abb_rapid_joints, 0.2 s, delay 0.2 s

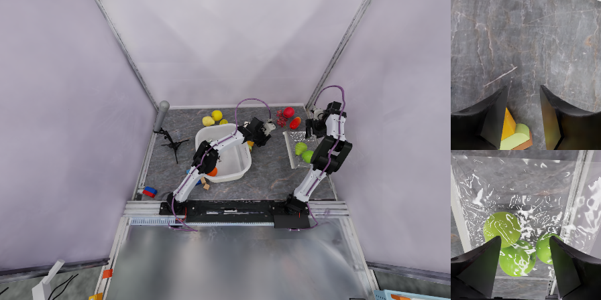R joints -26 116 102 -57 -10 -27, 400 -480 117, 37 2 -93, 5 -100 0, 64. L joints -48 144 127 -27 14 14, 397 -193 73, 28 -69 -67, -93 -38 0, 40. Camera -165 11 957, 49 3 -87, 1 -100 -3
T_ROB_R: MoveAbsJ [-25.9,115.8,101.5,-56.8,-10.4,-26.7], vmax, fine, tool0;
T_ROB_R: g_MoveTo 64.1;
T_ROB_L: MoveAbsJ [-48.4,144.0,126.7,-26.5,14.0,13.6], vmax, fine, tool0;
T_ROB_L: g_MoveTo 40.0;

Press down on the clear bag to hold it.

T_ROB_R: MoveAbsJ [-26.9,117.3,96.5,-51.4,-9.5,-25.9], vmax, fine, tool0;
T_ROB_R: g_MoveTo 64.4;
T_ROB_L: g_MoveTo 39.2;
